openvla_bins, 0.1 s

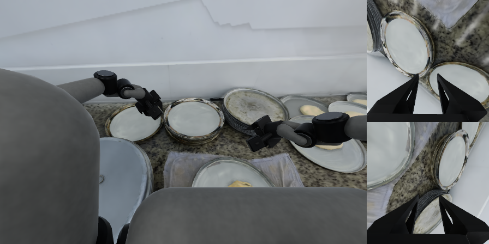R 269 49 564, -36 20 91, -48 -88 0, 45. L -118 -44 638, 35 49 80, -77 63 -4, 41. Base. Camera 609, -1 -70 -72

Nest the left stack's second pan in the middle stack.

done
